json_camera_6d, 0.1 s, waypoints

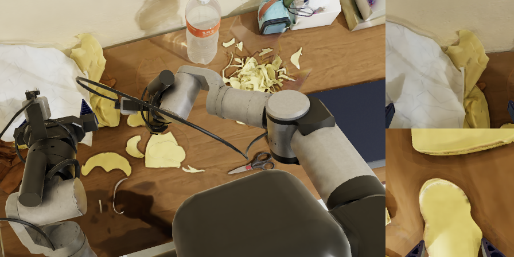R -127 -35 1193, -43 16 89, 2 -98 18, 51. L -294 -48 929, -16 -67 72, 98 -19 3, 103. Camera 1183, 0 -18 -98
{"right": {"position": [-0.127, -0.035, 1.193], "rotation": [-0.901, -0.094, -0.423, 0.016, -0.983, 0.184], "gripper": 0.051}, "left": {"position": [-0.294, -0.048, 0.929], "rotation": [-0.118, -0.716, -0.688, 0.981, -0.193, 0.032], "gripper": 0.103}}

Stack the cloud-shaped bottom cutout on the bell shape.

{"right": {"position": [-0.122, -0.015, 1.151], "rotation": [-0.900, -0.094, -0.427, 0.019, -0.984, 0.176], "gripper": 0.011}, "left": {"position": [-0.294, -0.048, 0.929], "rotation": [-0.118, -0.716, -0.688, 0.981, -0.193, 0.032], "gripper": 0.103}}
